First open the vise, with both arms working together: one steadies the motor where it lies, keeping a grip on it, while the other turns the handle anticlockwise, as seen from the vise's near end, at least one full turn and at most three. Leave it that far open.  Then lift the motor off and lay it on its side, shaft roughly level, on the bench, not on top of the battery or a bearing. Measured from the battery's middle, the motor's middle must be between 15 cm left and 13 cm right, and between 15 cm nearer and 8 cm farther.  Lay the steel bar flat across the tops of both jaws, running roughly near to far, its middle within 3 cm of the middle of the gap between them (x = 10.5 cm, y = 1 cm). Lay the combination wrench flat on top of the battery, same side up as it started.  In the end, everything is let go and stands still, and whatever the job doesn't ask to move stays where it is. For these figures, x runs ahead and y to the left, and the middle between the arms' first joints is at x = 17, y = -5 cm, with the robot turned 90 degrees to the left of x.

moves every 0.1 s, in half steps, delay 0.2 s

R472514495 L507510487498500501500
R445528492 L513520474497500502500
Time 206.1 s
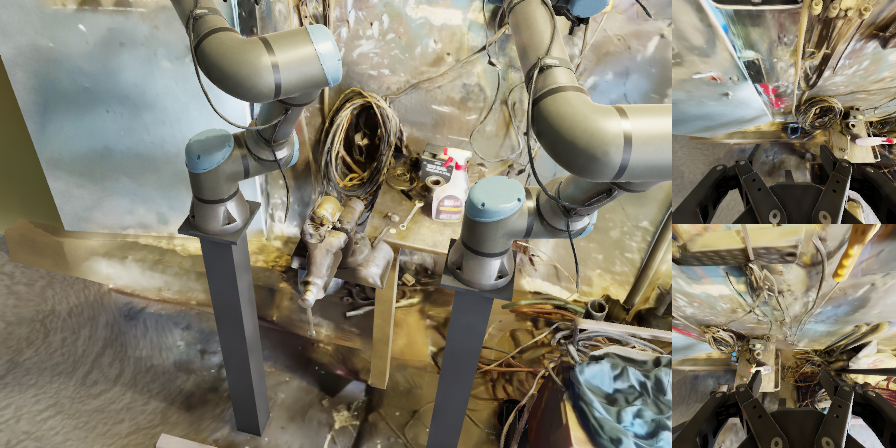C541 R627653602513586549596500474087 L443658653516588545596498471087

R422540488498500501493 L520528462494500501500
R425540489496500500493 L521530459494500501500
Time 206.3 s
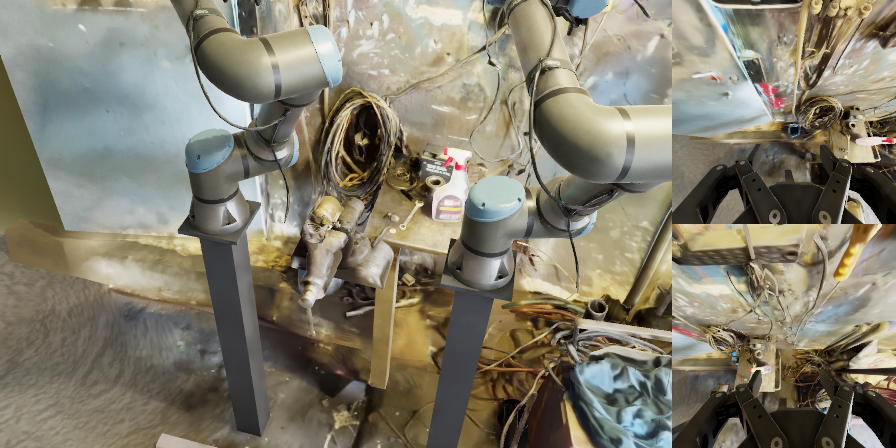C541 R625654601513586549596500474087 L444658652516588545596498471087

R415544488496500500488 L526534451492500502500
R407550485496500500494 L529540445491500505500
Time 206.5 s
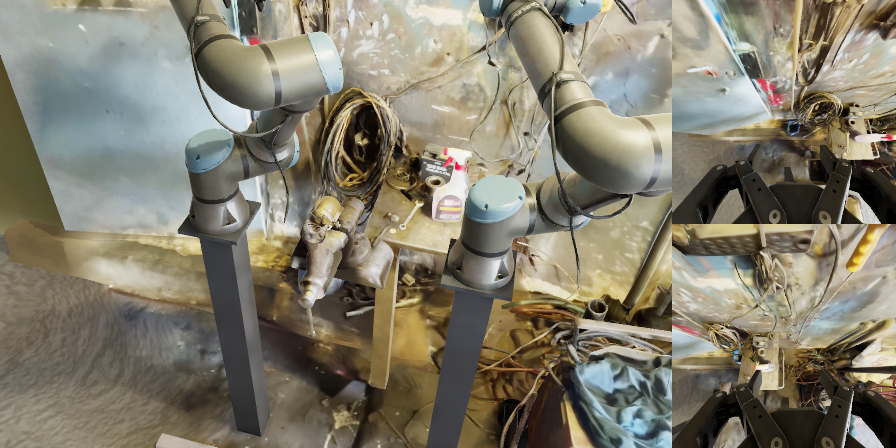C541 R618658600513587548596501474084 L446661649516589543596498471087

R389558482498500501488 L532544439490498503500
R382562481497500502493 L534548433490498503500
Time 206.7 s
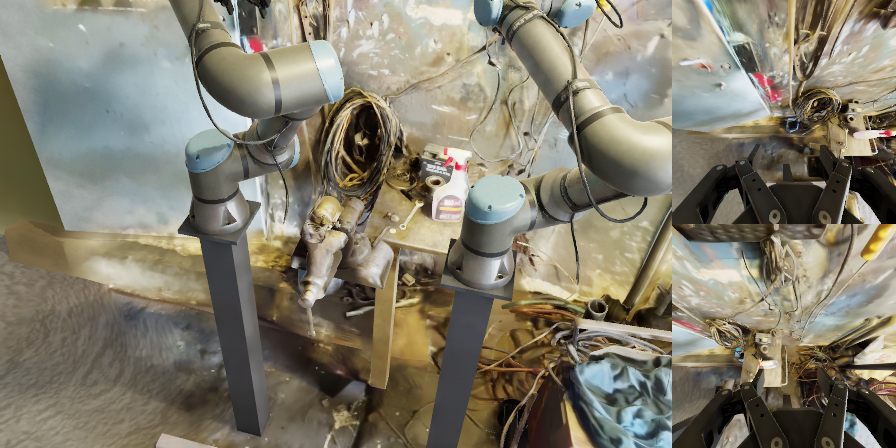C541 R610662599513587547596500474078 L448664644515590541596498471087

R367568480497500502486 L535550432490498503500
R365570479496502500493 L535550432490500506500
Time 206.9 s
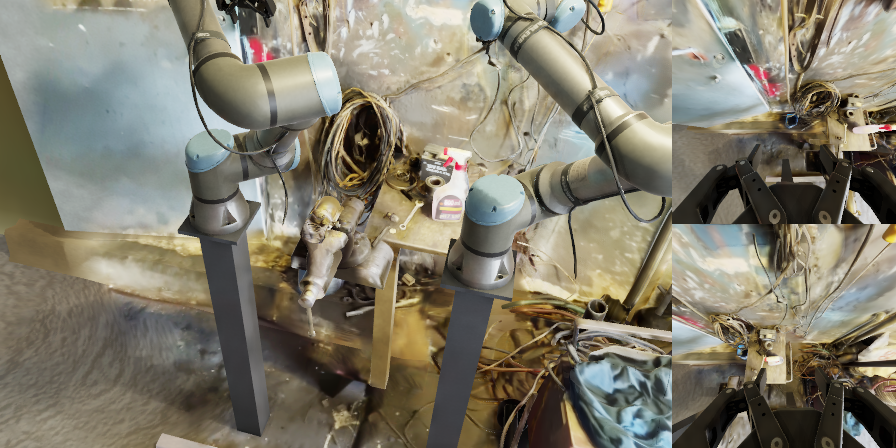C541 R600667597512588546596500474071 L451668639513591538596498471087

R361572477497502499487 L534550433489500504500
R365570475497500499493 L535548430490500503500
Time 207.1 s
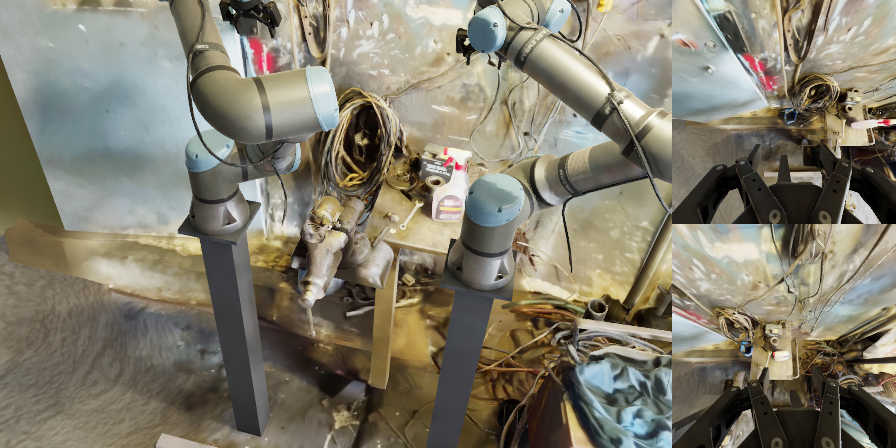C541 R588673596512589545596501473064 L454673632512593536596498472087

R370570467497500499488 L535548430490500503500
R375570460500500500494 L535548430491500505500
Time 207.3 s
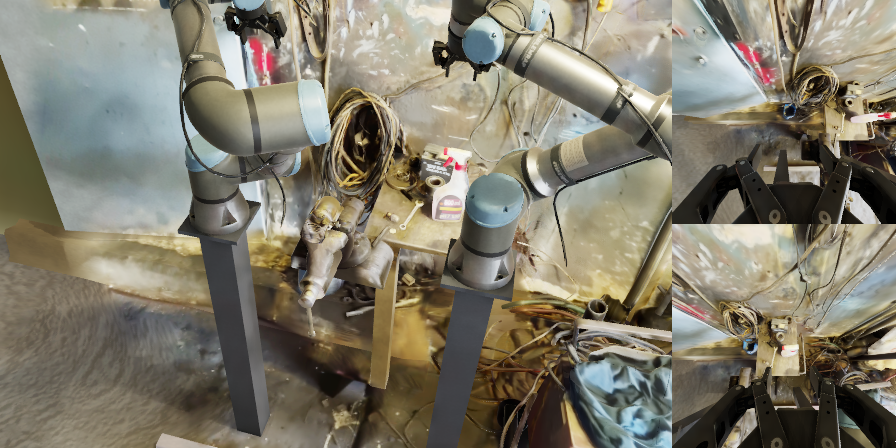C541 R575680593512589544596500473058 L457677626511594532596499472087

R383568446503500498491 L535550432489500504500
R388566439506500499500 L535550432490498503500
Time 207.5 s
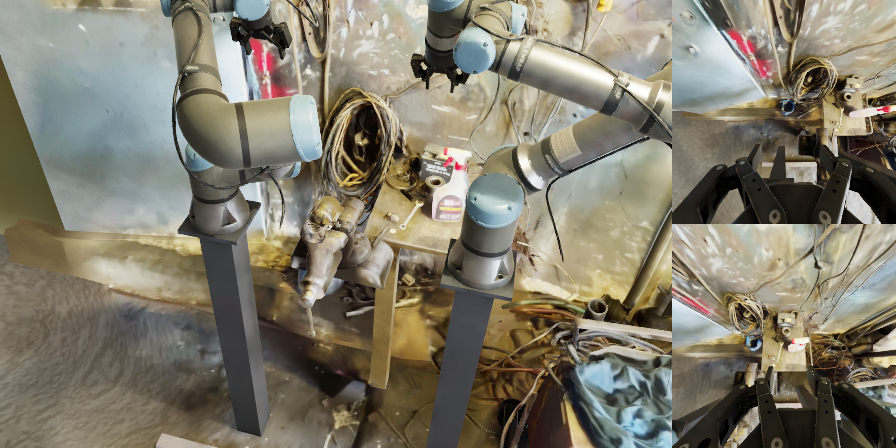C541 R563686590512589543596500473051 L460681620510595530596499472087

R395562426510500497493 L535550432490498503500
R401562420511500496500 L535550430490500503500
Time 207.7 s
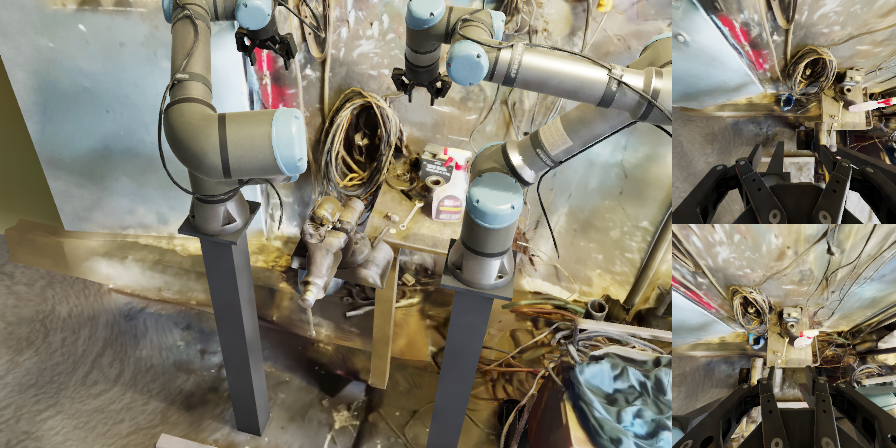C541 R553692585512589544596500473047 L464686614509596527596499472087

R409558406515500494495 L534548433489500504500
R414558399515500494500 L534548433489500504500
